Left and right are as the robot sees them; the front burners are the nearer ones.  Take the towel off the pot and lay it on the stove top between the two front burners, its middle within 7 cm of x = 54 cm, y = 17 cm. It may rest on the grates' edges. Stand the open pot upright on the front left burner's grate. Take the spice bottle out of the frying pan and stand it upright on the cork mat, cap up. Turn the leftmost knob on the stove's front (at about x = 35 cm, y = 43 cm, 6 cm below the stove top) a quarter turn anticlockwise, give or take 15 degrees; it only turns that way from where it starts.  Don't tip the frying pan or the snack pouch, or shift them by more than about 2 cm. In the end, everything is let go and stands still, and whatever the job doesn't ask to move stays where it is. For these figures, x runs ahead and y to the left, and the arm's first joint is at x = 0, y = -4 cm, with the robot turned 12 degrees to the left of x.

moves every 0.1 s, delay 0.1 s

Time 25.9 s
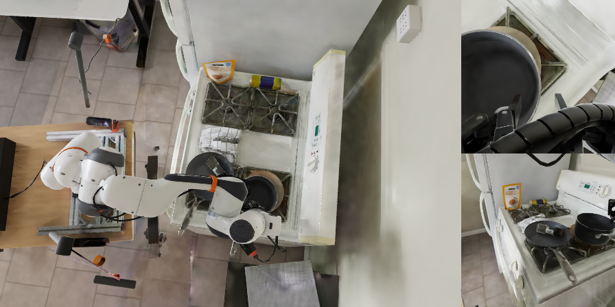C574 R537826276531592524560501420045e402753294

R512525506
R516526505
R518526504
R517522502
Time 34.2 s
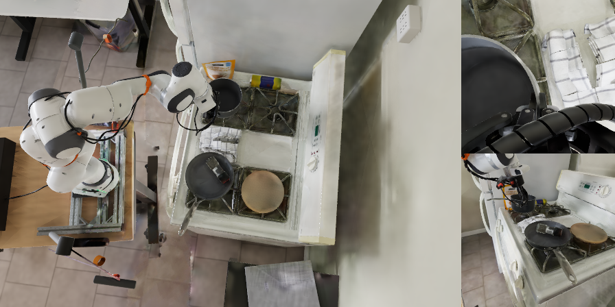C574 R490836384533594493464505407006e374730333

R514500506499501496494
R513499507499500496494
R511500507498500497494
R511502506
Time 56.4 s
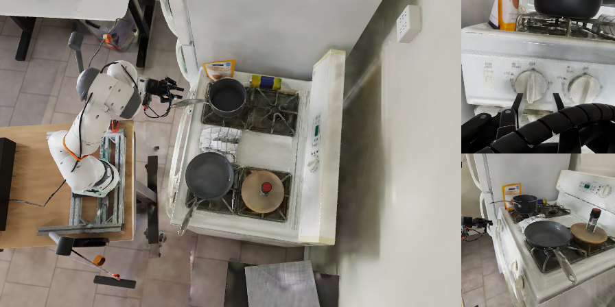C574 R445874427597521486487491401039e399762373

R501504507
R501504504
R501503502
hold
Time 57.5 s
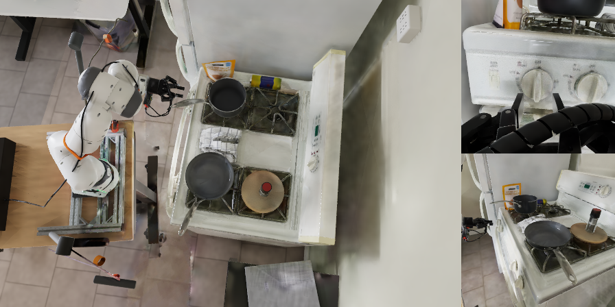C574 R446876429597519486487493401039e399763374

R514503498
R513505499
R512506500e512505493
R512507500e513506492
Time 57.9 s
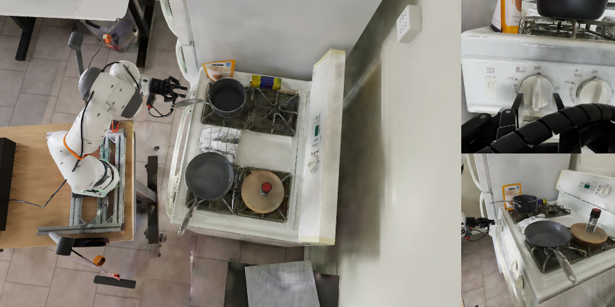C574 R450875429598517486487493401039e400764374

R509508499500500503500
R509508499499501503500
R508507500499500503500
R506505501499500503500
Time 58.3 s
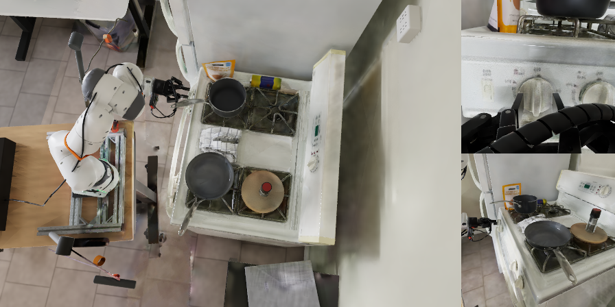C574 R453876428598517486487494401039e401765373

R504505501499500503500
R503505501499500503500e509503493
R502505501499500503460e509503493
R501504501499500503460
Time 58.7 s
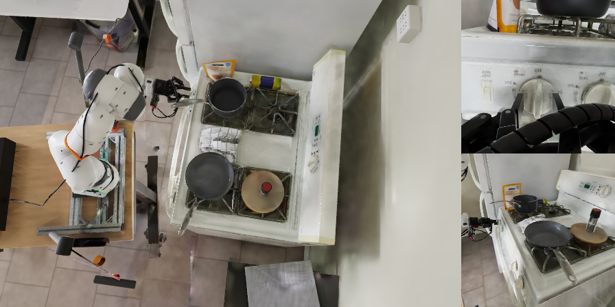C574 R454876429598517486487494401036e402765372

R501504500498500503464
R501502500498500503473
R501502500499500502482
R501502500499500502482
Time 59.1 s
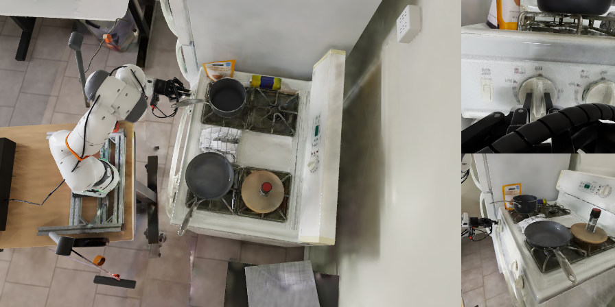C574 R454877429597519486487494401018e404766372

R501502500499500501482
hold
hold
hold
hold
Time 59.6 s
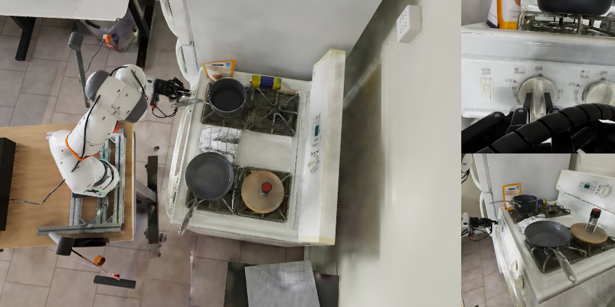C574 R454877429597519486487493401018e404766371

R501502500490498502490
R501502500481496503490
R501502500462492506490
R501502500447489508490
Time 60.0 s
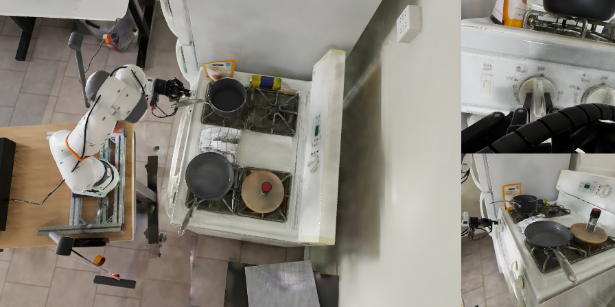C574 R454877429597519486491475403017e404766371

R501502500436487510490
R501501500432486510490
R501501499431486511490
R501501499431486511490e476486512
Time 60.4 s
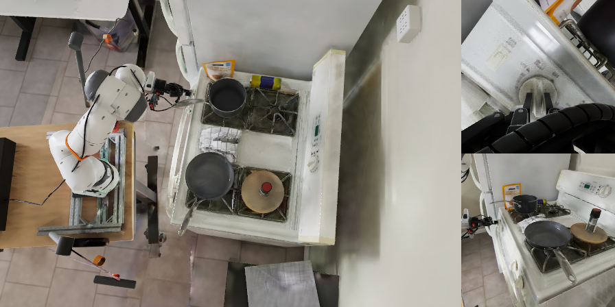C574 R454877429597519487505426433017e403766372

R501501499441489510490e477487511
R501501499451491508490
R501500499467494506490
R501500499479497504490
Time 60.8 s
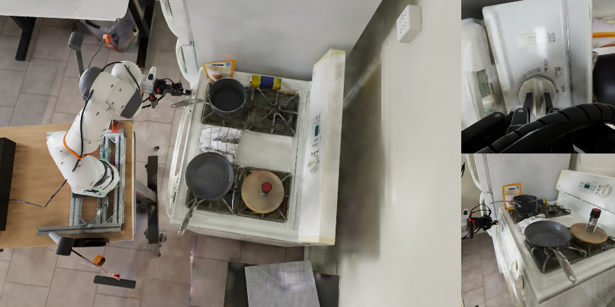C574 R454877429597519487518402493017e399764374

R501500499489499503490
R501500499495500503490
hold
hold
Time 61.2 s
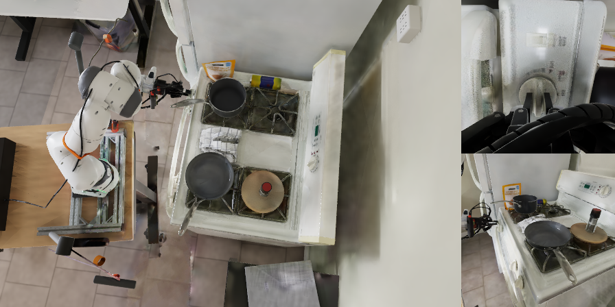C574 R454877429597519487519402503017e399764375

hold
hold
hold
hold
R501500499501501502527
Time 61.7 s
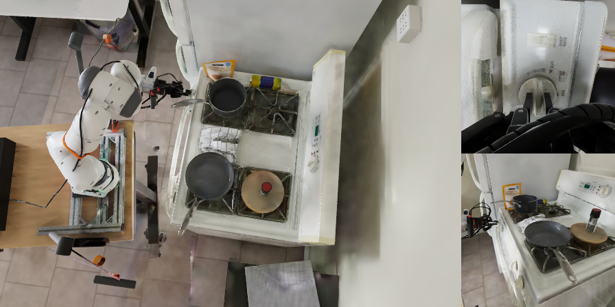C574 R454877429597519487519402503017e399764375

R501500499501501502527
R501500499501501502527
R500496498501501500519
R498494499501501500511
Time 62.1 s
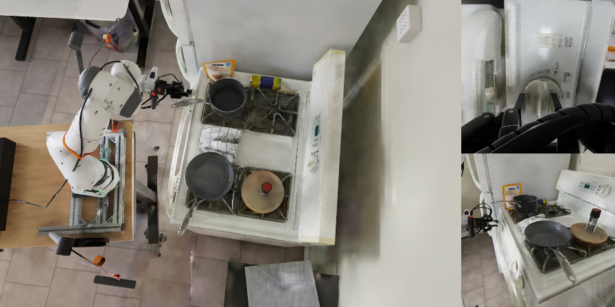C574 R455879429597521486522402503043e398764375

R497493500
R497493500
R498495499
R499499497
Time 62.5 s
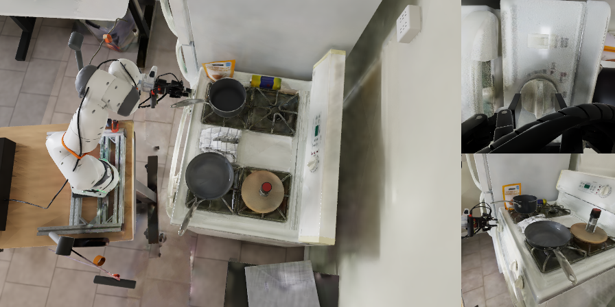C574 R454877430597521486521402502045e397762376

R500501496
R500502496
R499502497
R499501499
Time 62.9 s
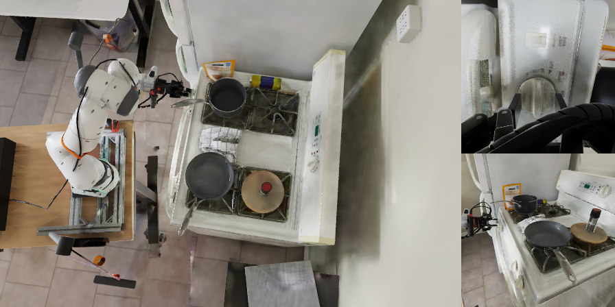C574 R454877429597521486521402503045e396762376

R490499501
R481496503
R472493505
R465490506
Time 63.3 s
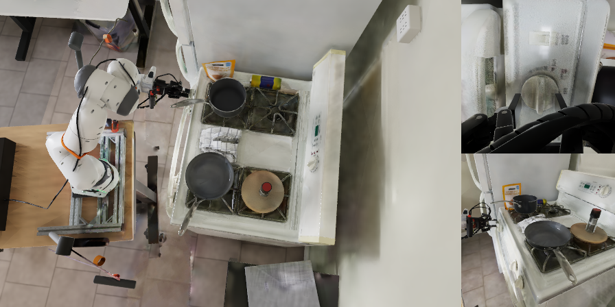C574 R452878429597522486522403502045e396762376

R467488505
R470487503
R481489501500501497500
R491491499500501497500
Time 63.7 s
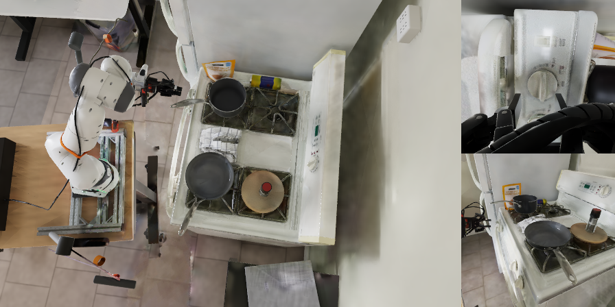C574 R441876431597523487523403502045e392761377

R497493498500501497500
R500494497
R500495498
R500495498
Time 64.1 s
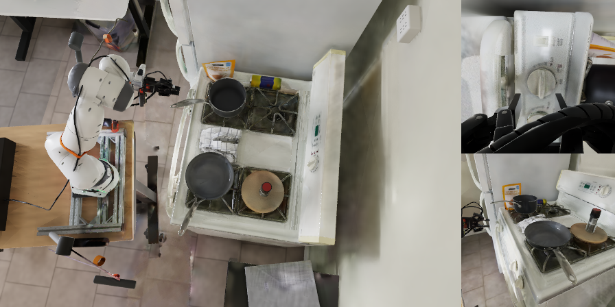C574 R441875431597522487522403502045e392760378

R499496499
R499498500
hold
hold
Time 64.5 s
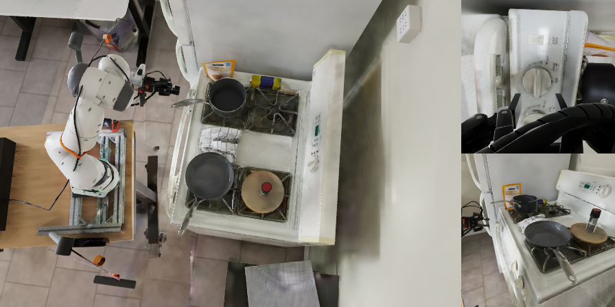C574 R441874431597520487520402502045e392760378

R500502499
R500502499
R500502500
R500502500
R500502500
R500502500
R500502500
R500502500
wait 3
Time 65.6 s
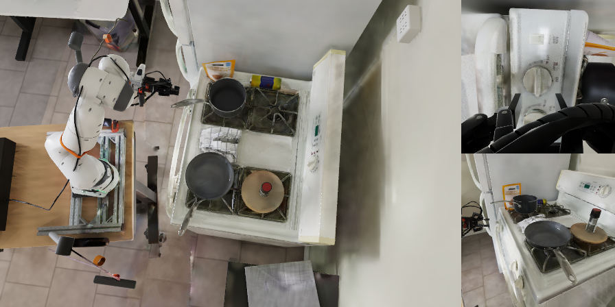C574 R440874431597520486521402502045e392760378

hold
hold
hold
hold
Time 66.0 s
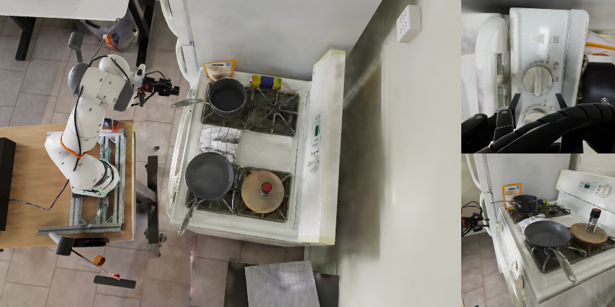C574 R440874431597520486521402502045e392760378

hold
hold
hold
hold
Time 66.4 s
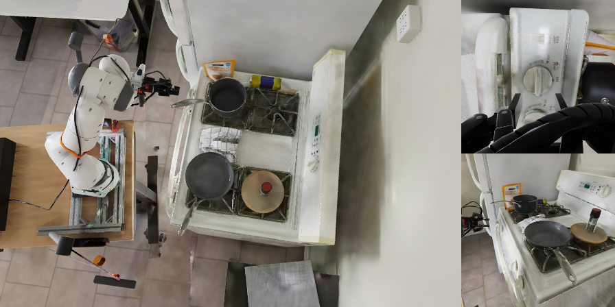C574 R440874431597520486521402502045e392760378

hold
hold
hold
hold
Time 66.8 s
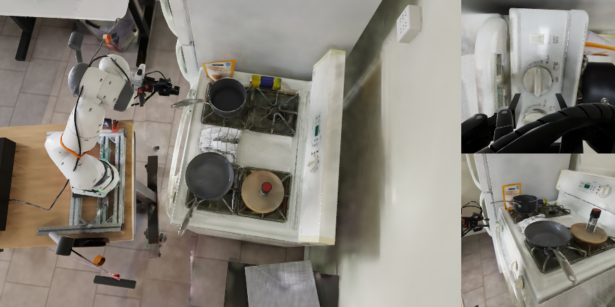C574 R440874431597520486521402502045e392760378

done
